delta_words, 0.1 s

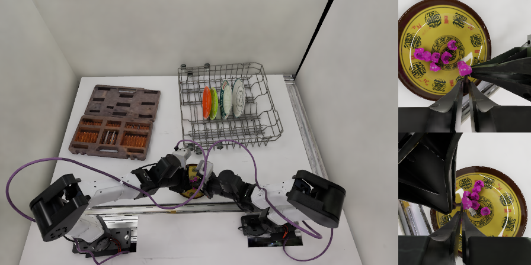R 3 928 333, -84 39 38, 43 4 90, 2. L -24 918 327, 60 71 36, 79 -45 -42, 11. Camera 984, 2 85 53, 100 -2 0

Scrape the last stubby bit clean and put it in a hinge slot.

R right 20 down 5 away 27 tipaway 1 cw 8 tipright 2 close 2 L left 1 down 4 near 9 tipnear 2 cw 2 close 11
